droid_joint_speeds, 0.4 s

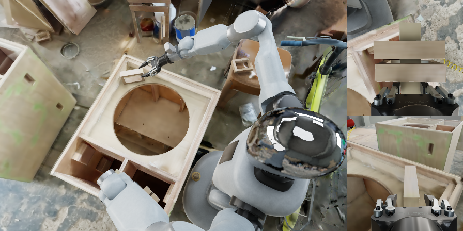R joints -141 -35 68 73 96 16 -24, 659 -304 777, 69 53 -50, 61 -79 0, 59. L joints 80 73 -31 -118 34 -41 -7, 360 261 884, 0 0 -100, 34 94 0, 39. Camera 198 223 1875, 16 -32 -93, -90 -44 0

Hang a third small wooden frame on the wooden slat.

[0.07, 0.02, 0.00, 0.03, -0.01, -0.07, -0.01, 0.94, 0.00, 0.00, 0.00, 0.00, 0.00, 0.00, 0.00, 1.00]
